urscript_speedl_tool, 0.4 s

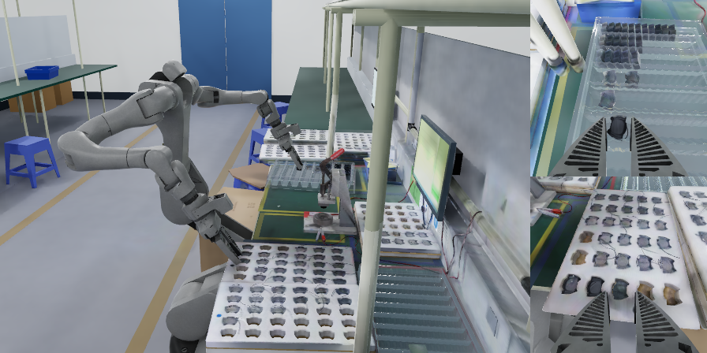R -92 757 1326, 56 83 0, 0 -1 -100, 43. L 179 767 2276, 50 86 -8, -15 -1 -99, 40. Camera 818, 0 34 94, 100 0 0

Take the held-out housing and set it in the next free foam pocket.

speedl(in_tool([0.000, 0.000, 0.000, 0.00, 0.00, 0.00]), a=5) # right
rq_move(161) # right
speedl(in_tool([-0.001, -0.001, -0.004, -0.02, -0.01, 0.06]), a=5) # left
rq_move(181) # left
